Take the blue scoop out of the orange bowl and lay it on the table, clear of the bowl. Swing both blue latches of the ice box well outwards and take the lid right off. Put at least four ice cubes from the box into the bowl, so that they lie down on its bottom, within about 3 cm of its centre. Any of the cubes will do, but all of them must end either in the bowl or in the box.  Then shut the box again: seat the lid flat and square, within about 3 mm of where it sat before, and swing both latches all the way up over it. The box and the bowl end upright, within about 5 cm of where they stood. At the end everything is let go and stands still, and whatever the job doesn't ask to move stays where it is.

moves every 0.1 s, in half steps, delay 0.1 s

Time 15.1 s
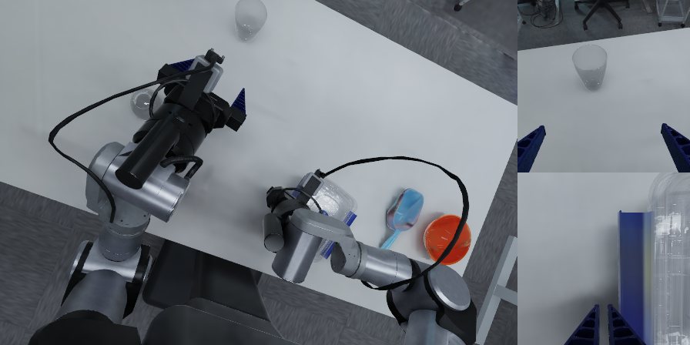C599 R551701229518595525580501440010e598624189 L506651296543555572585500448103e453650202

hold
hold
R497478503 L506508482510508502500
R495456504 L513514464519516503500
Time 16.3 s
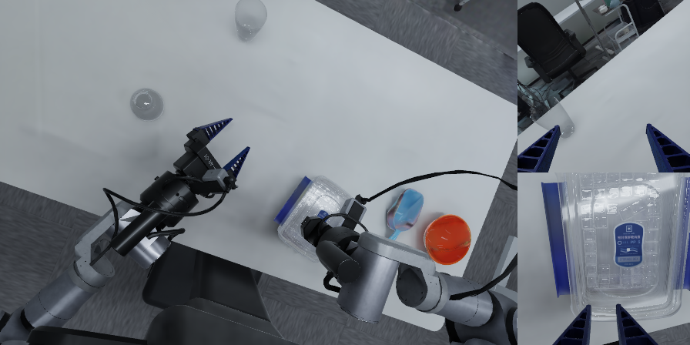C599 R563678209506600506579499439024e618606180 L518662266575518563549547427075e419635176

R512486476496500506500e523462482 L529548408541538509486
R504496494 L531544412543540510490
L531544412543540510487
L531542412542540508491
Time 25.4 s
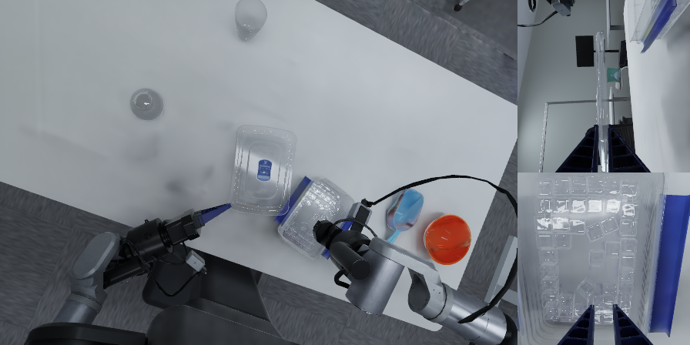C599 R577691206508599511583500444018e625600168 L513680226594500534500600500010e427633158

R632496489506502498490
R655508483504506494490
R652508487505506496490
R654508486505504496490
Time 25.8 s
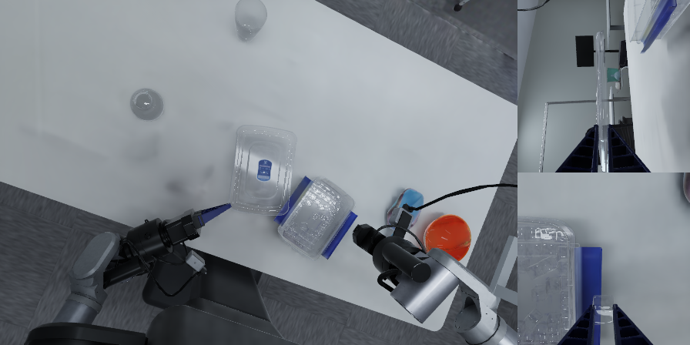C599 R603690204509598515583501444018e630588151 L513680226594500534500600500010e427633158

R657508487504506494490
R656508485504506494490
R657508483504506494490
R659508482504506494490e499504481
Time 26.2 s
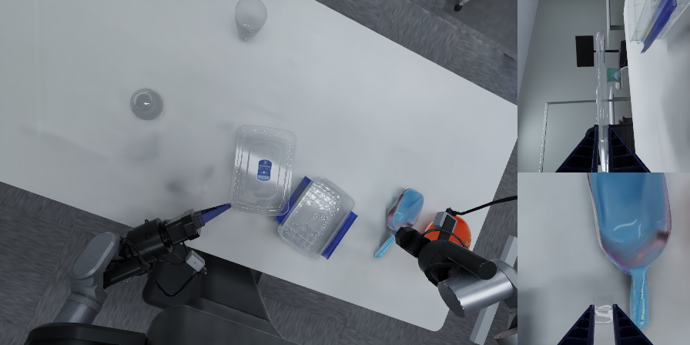C599 R633692202512598518582501443018e631580143 L513680226594500534500600500010e427633158

R660508484505506496490e500520489
R653508489505506496490
R651506487504506494490
R613504490505506496490
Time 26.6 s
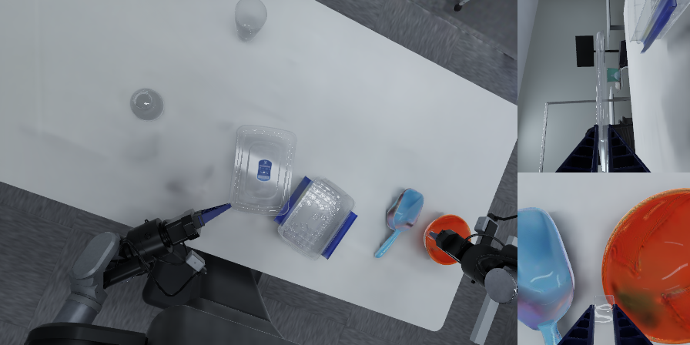C599 R666694199514597521582500442018e631584142 L513680226594500534500600500010e427633158

R584502489503506497490
R539502495
R514500498
hold
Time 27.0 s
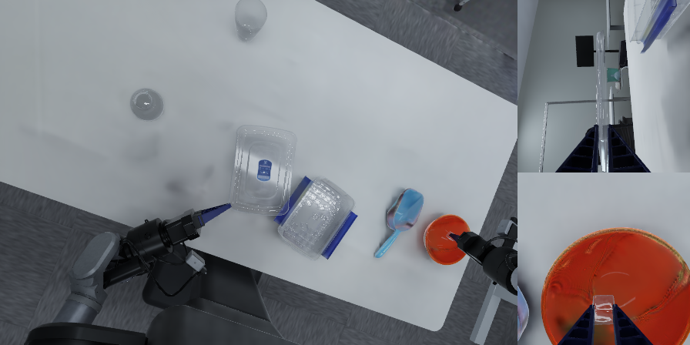C599 R677694197517596522580500440018e630589145 L513680226594500534500600500010e427633158

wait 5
R501518502
R502536504
R501546502
R504548498
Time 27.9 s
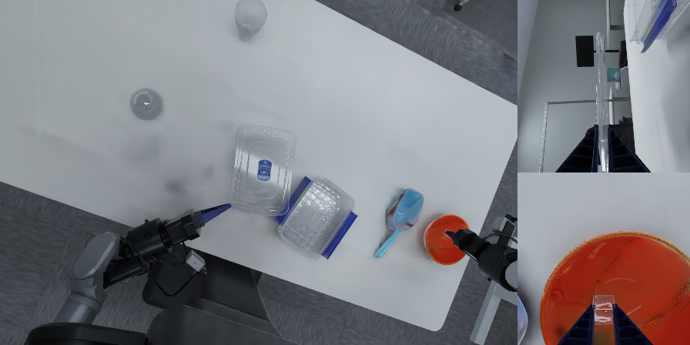C599 R677700199516596522580500440018e630593147 L513680226594500534500600500010e427633158

R503542497
R503534497
R503528497
R501528497
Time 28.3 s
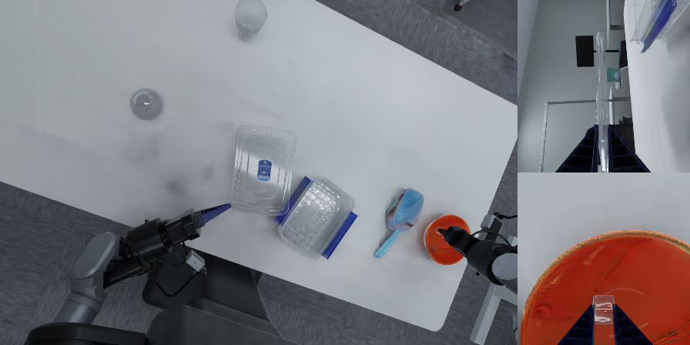C599 R677706199516596522580500440018e629599149 L513680226594500534500600500010e427633158

R501516497500500500514
R503506497500502500510
R501500497500502500508
hold
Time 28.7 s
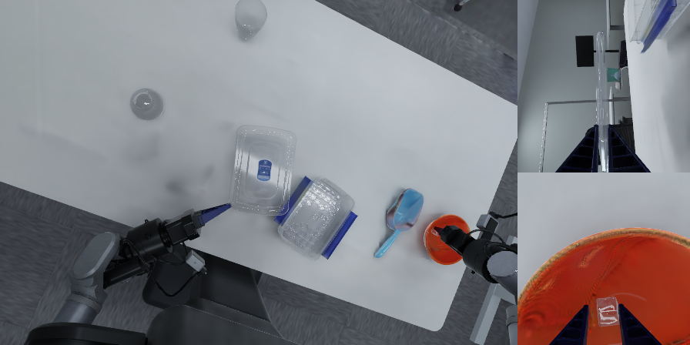C599 R677709198516596522580500440028e628601151 L513680226594500534500600500010e427633158

hold
R503500497
hold
hold
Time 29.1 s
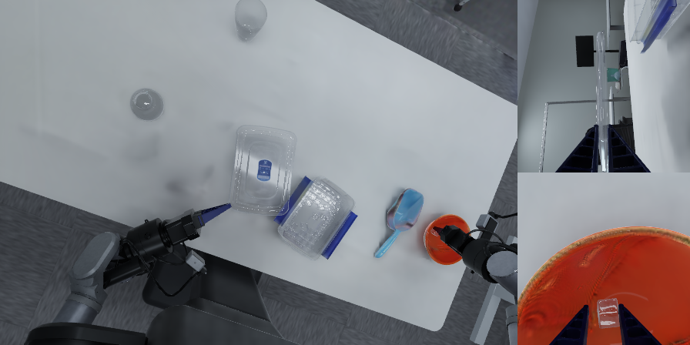C599 R677709198516596522580500440028e628601150 L513680226594500534500600500010e427633158

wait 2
R500476500
R500452500
R494422502
R481406506
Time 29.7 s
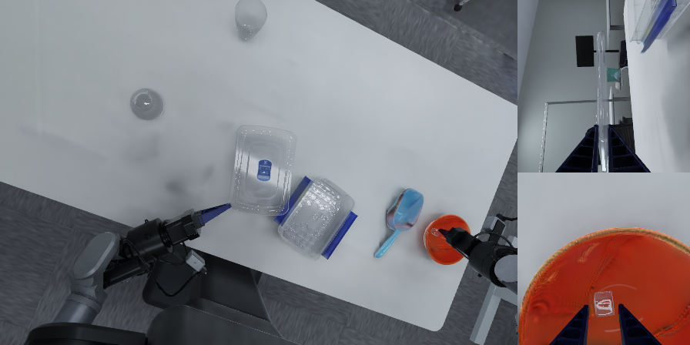C599 R677703198516596522579500439028e629595148 L513680226594500534500600500010e427633158

R442428511
R405460516497496503500
R367490518496494506500
R363496520497496503500
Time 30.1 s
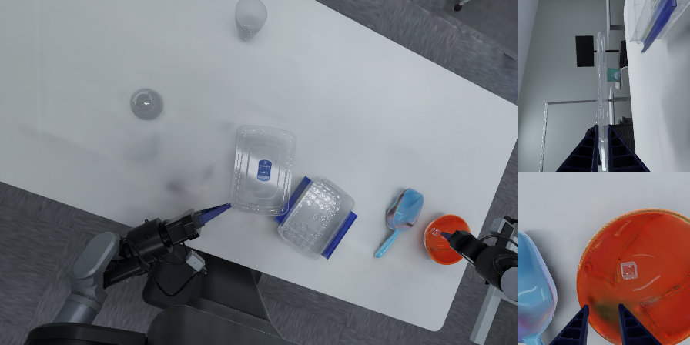C599 R665690199516597520579500438028e631583142 L513680226594500534500600500010e427633158

R352504520496494506500
R355500521495496504500
R355500521495496504500
R351502523496494506500e501540517
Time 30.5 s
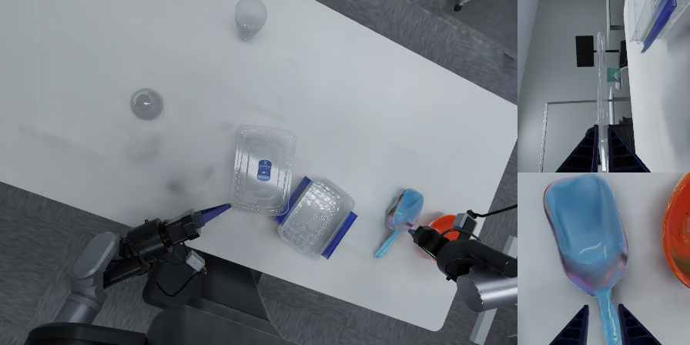C599 R637690202514598517579499438028e631581142 L513680226594500534500600500010e427633158

R357502520498496505500e499554524
R355502521498498505500
R356500518498496505500
R358498522498496505500
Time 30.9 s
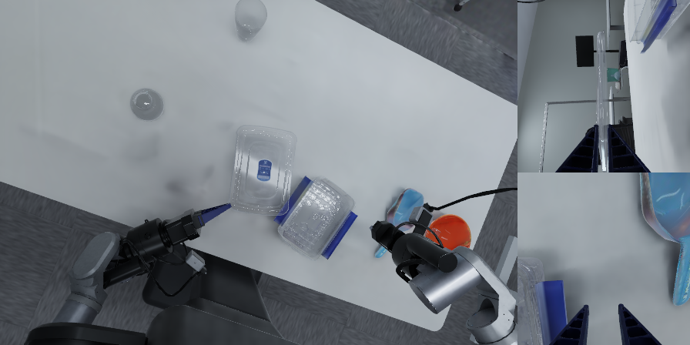C599 R609691206512598514579499439028e630591149 L513680226594500534500600500010e427633158

R362500518497496503500
R363500520497496503500
R394500516e462570559
R426498514499496503500e467552542
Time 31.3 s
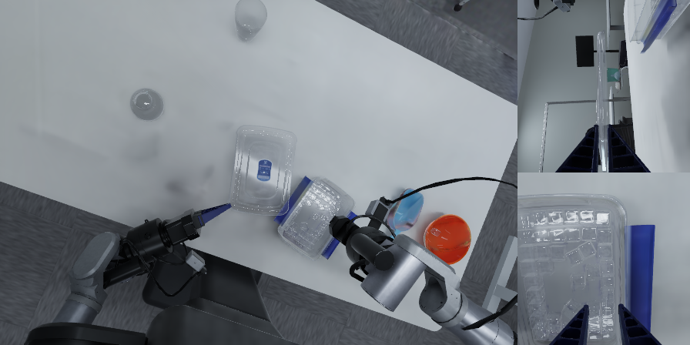C599 R582691209509599511580499440028e625605162 L513680226594500534500600500010e427633158

R464500506
R489500505
hold
hold
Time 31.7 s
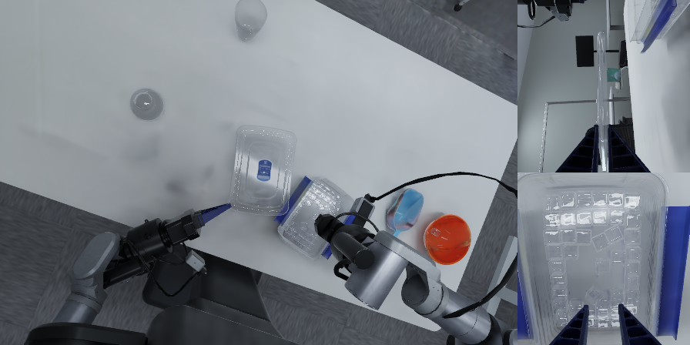C599 R575691210508599511580500441028e621611167 L513680226594500534500600500010e427633158

hold
R502522504
R502546504
R500566500498502501500
R503572501
R502558499
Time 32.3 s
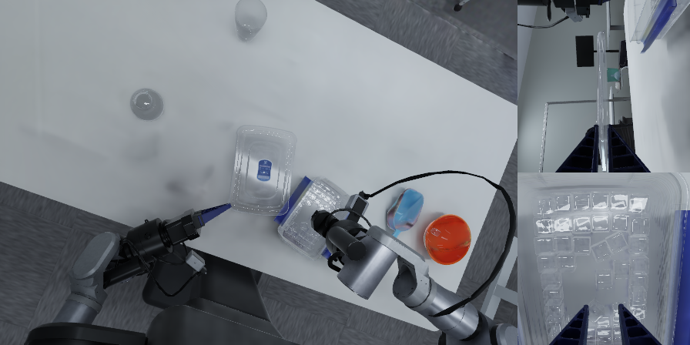C599 R576703211508599511580500440028e619615166 L513680226594500534500600500010e427633158

R501542497
R498534501
R500534500
R500520500500500500473
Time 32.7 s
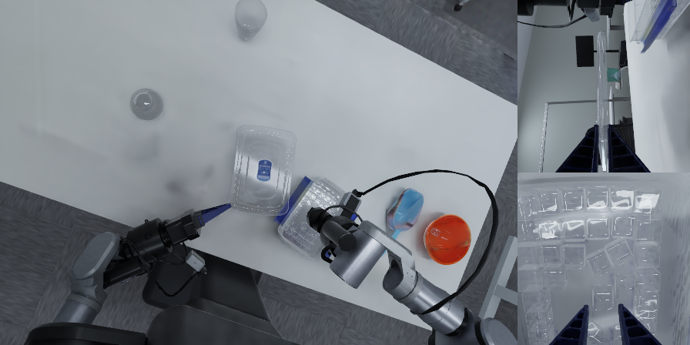C599 R576710211508599511580500440028e618618165 L513680226594500534500600500010e427633158

R500508500500500500473e495510493
R496500502500500500483e497508493
R496500502501500502483
R498500501501500502483
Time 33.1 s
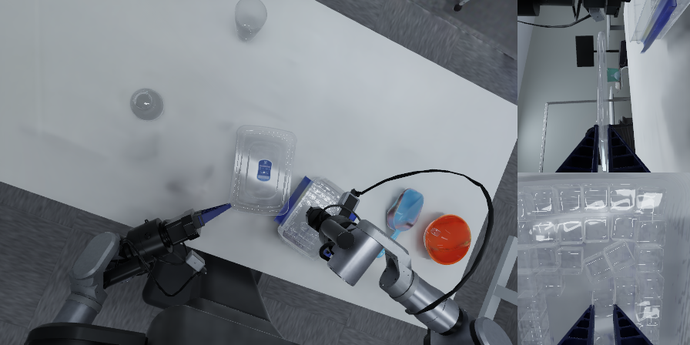C599 R576711211509599511580500440018e617620165 L513680226594500534500600500009e427633158

R497502499
R499502498
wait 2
R498478496
R498456494
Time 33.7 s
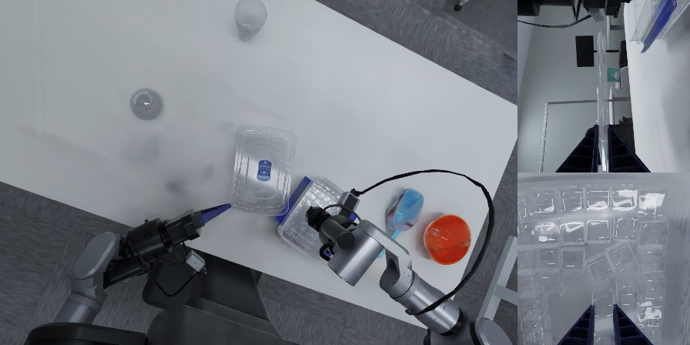C599 R576711211508599511580500440018e617619164 L513680226594500534500600500009e427633158

R498422501
R496402502
R513410501
R532426498504498498490
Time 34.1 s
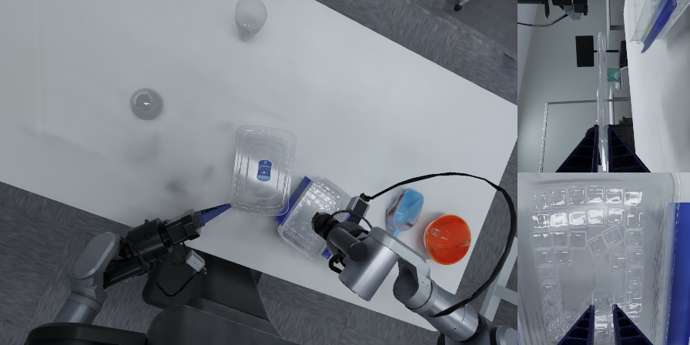C599 R576696209508599510580500439018e621613164 L513680226594500534500600500009e427633158

R582460490505500496490
R618488486507500497490
R641504474505502496490e529434403
R642506476e518438417
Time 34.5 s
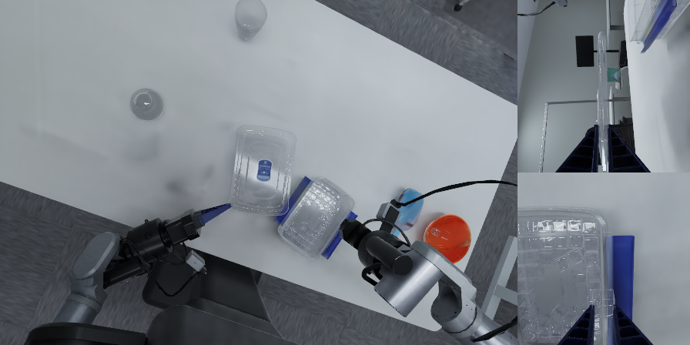C599 R593689207509599514580501441018e628600153 L513680226594500534500600500009e427633158

R642506476503504497490
R647506478504504494490
R644506477504502494490
R646506476504502494490
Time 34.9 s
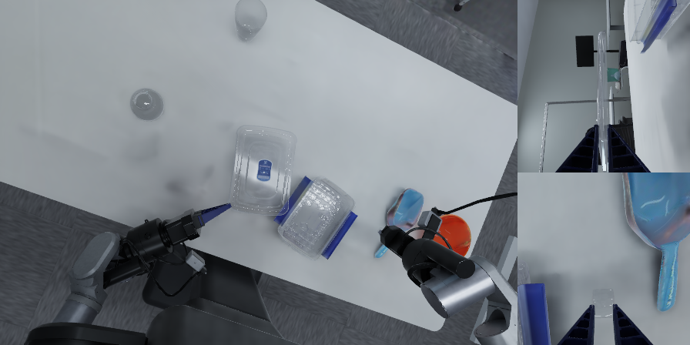C599 R621691202511598516581501441018e630589140 L513680226594500534500600500009e427633158

R646504476504504494490
R648504476505504496490
R648504476505502496490
R650504475504504494490
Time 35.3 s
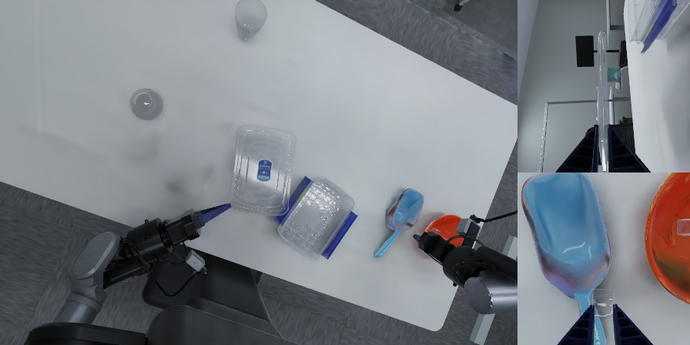C599 R653693197513597519581501441018e630585137 L513680226594500534500600500010e427633158

R643506480504504494490e499544507
R635506481505504496490e497558519
R602502484506504498490
R575498488503506497490
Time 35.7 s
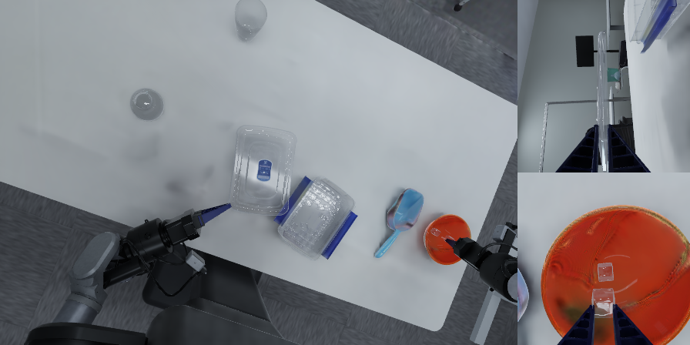C599 R676694193515597521581500441018e629592139 L513680226594500534500600500010e427633158

R534498499
R510498504
R500498506
R500498504
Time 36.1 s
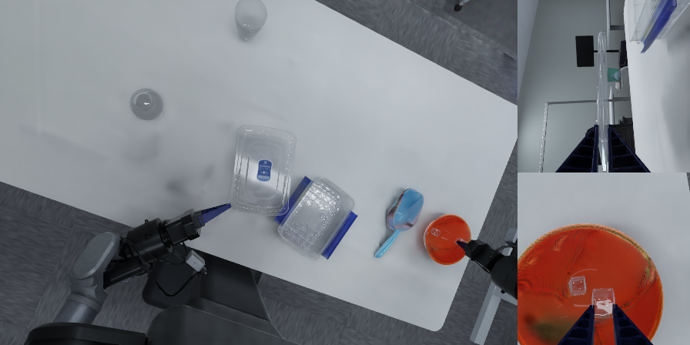C599 R683694192517596521580499439018e629595141 L513680226594500534500600500009e427633158

R500498504
R500498504
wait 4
R500518500
R500536500
R501548497
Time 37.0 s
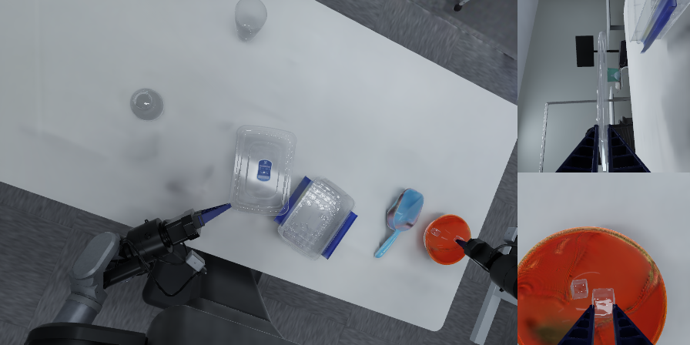C599 R683696192517596522580500440018e629597142 L513680226594500534500600500009e427633158

R504548498
R504542498
R503534497
R505528496
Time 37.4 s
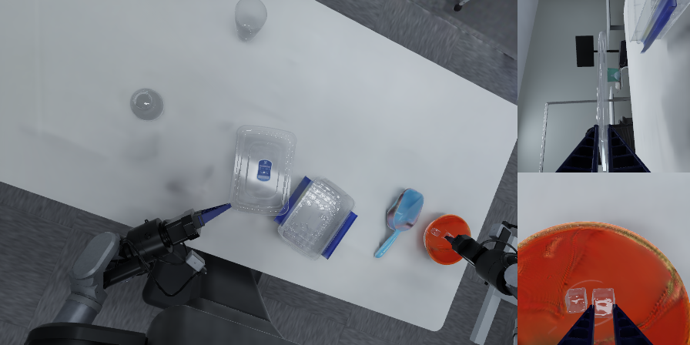C599 R683705193516596522580500440018e627603146 L513680226594500534500600500009e427633158

R503528497
R504516498500500500514
R503504497500500500510
R504498498500500500508
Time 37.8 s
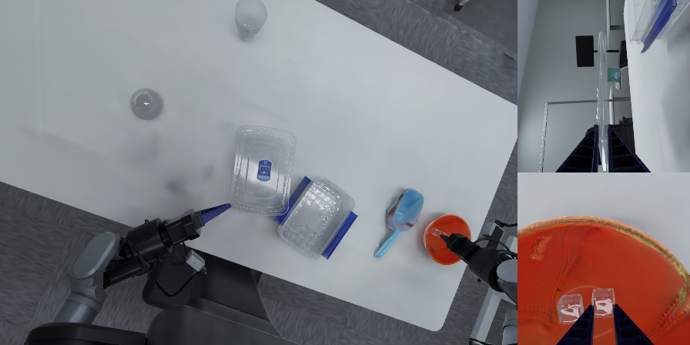C599 R683710192516596522580500440023e626607149 L513680226594500534500600500009e427633158

hold
hold
hold
hold
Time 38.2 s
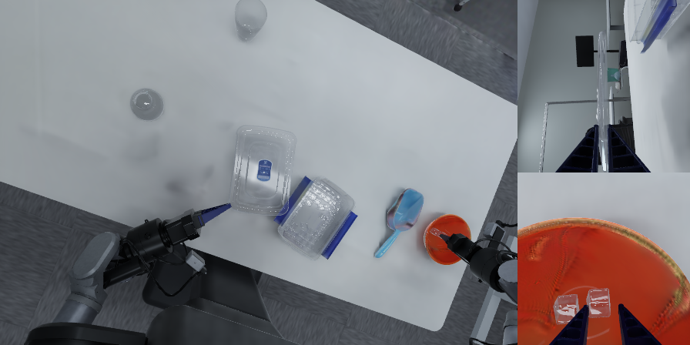C599 R683710192516596522580500440028e626606148 L513680226594500534500600500009e427633158

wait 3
R500476500
R500452500
R497420499499496498500
R486406502499492498500
R447426509497474499500
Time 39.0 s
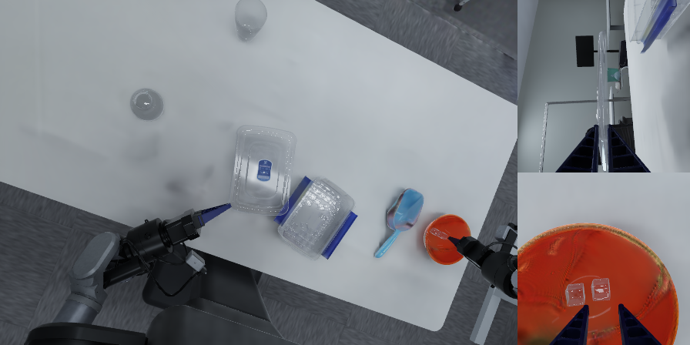C599 R683698192516596522580500440028e628598143 L513680226594500534500600500010e427633158

R411458515496460500500
R378488520494448500500
R368498520494440500500
R358504522494438500500
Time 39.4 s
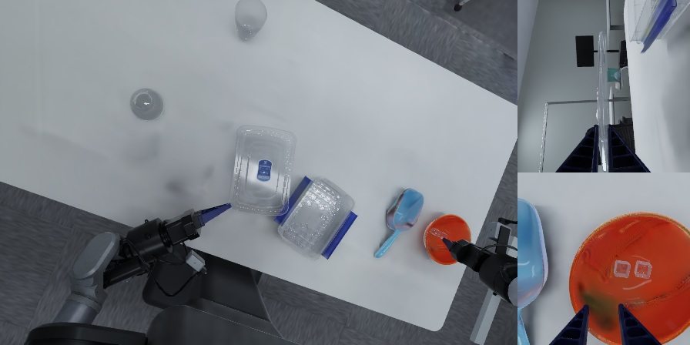C599 R665690196511597524594498466028e630586136 L513680226594500534500600500010e427633158

R362502522493438499500
R360502523494438500500e499510498
R360500523494440500500e500524504
R359502526494440502500
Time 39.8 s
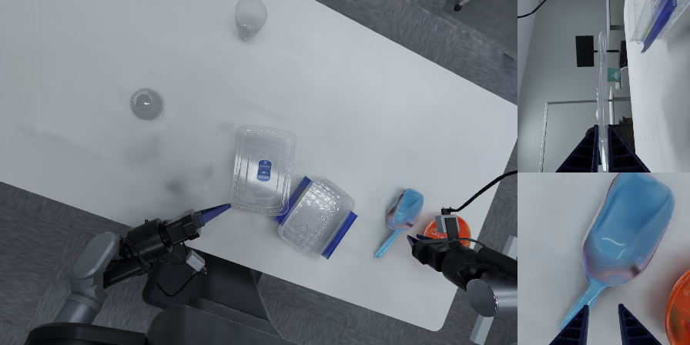C599 R637691201501598521599496510028e630585135 L513680226594500534500600500010e427633158

R360500528496438502500
R362500527496438500500
R361500525496440500500
R364500526496440500500
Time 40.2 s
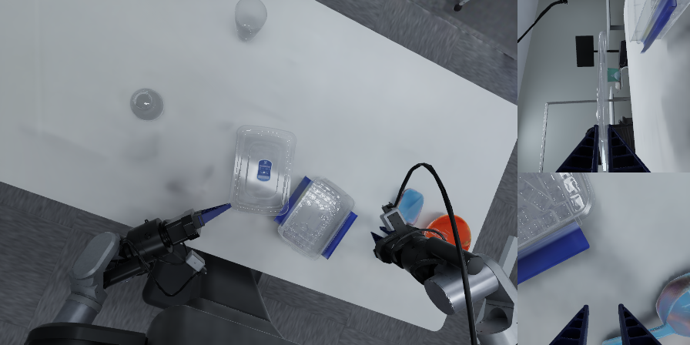C599 R605691206492599515583498555028e629595143 L513680226594500534500600500010e427633158

R369500524496440500500
R400500520496454500500
R430500514497468499500e480544545
R468500507499484498500e489526520
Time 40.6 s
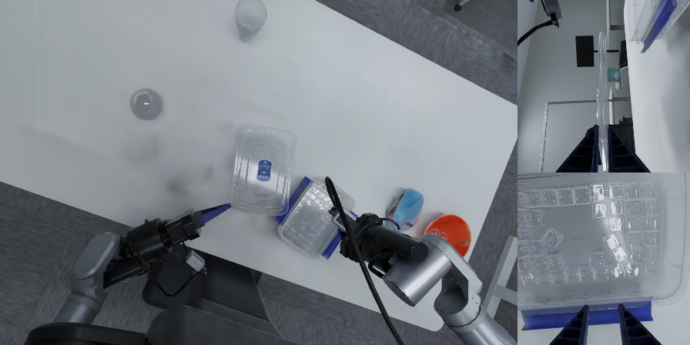C599 R586691210489599509562500578028e626605153 L513680226594500534500600500010e427633158

R488500503
hold
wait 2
R500522500500502500500
R498546501500504500500
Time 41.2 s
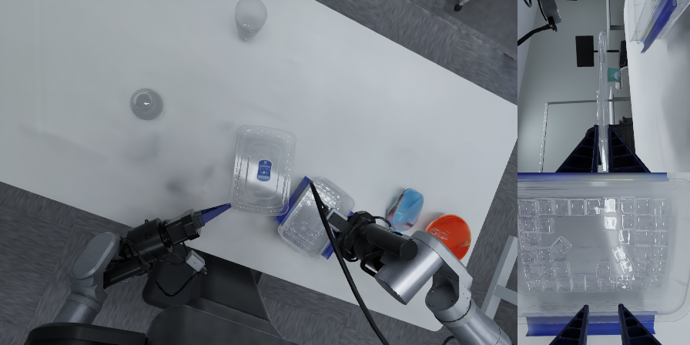C599 R583692211489599509559499581028e624609155 L513680226594500534500600500009e427633158

R495566498498506501500
R495574498
R497560497
R498544496
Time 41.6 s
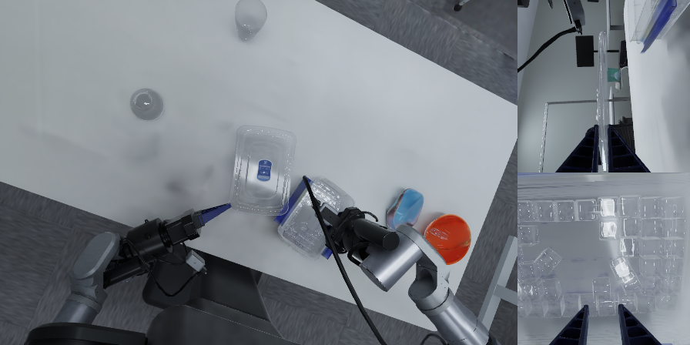C599 R582704211489599509561500579028e622615156 L513680226594500534500600500009e427633158

R500536500
R499534498
R498520496500502500473
R498508496500502500473
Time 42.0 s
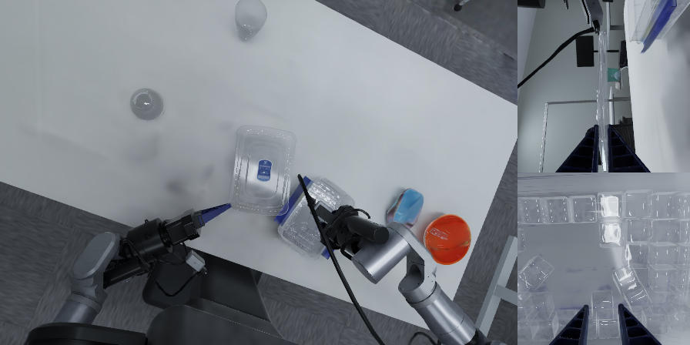C599 R582711211489599509562500579023e620618156 L513680226594500534500600500009e427633158

R499502498500500500483
R499502498500500500483
R499502498500500500483
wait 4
R501478497
R502454495
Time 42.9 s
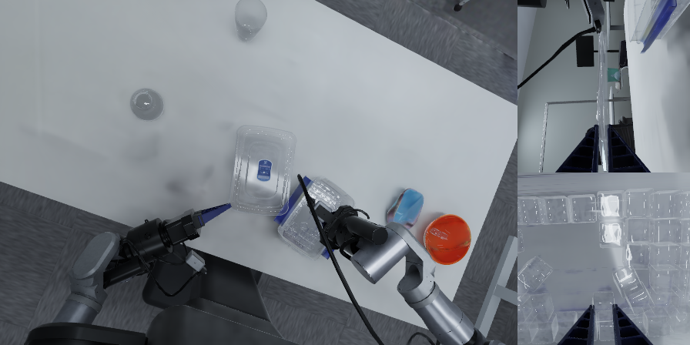C599 R582711211489599509562500579018e620618156 L513680226594500534500600500009e427633158

R506420500
R506400500
R528410499503510501490
R549432493504520500490
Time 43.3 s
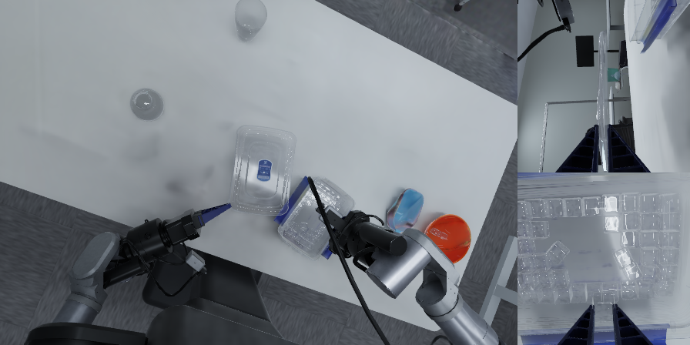C599 R583695210489599508563501578018e624610154 L513680226594500534500600500009e427633158

R591468484506542498490
R615494479506556500490
R633508471504562500490
R634508473504562500490
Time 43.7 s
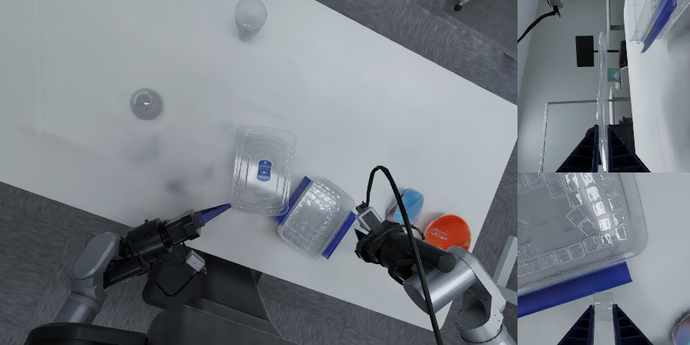C599 R601690207492598516584498554018e628598143 L513680226594500534500600500009e427633158

R636508472504564500490e498464449
R634508473504564500490e496474458
R635508470506564500490
R636506472506564498490
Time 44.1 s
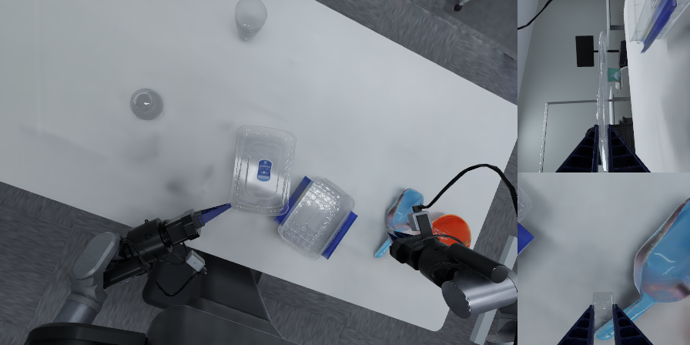C599 R631692202500597523600498506018e629591133 L513680226594500534500600500009e427633158

R637508471504564498490
R636508474506562500490
R632508474506562500490
R629506472504562500490
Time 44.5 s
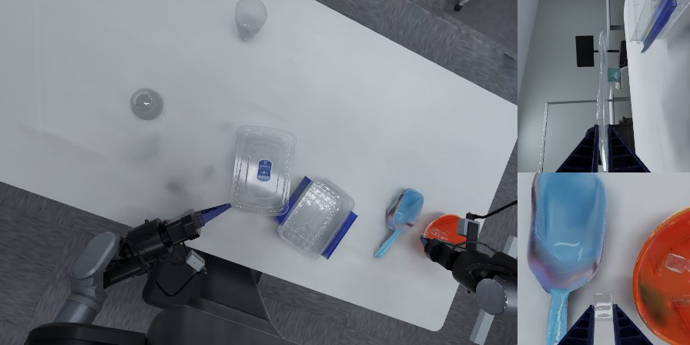C599 R658694196511597523593499462018e628591132 L513680226594500534500600500009e427633158

R599504483504548500490
R573502489504534500490
R535500496503516501490
R513498499
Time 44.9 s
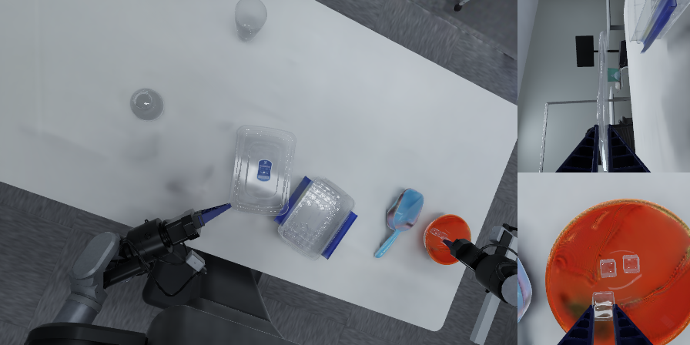C599 R673694193516596522581500441018e628595134 L513680226594500534500600500009e427633158

hold
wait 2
R498516501
R497534497
R497546493
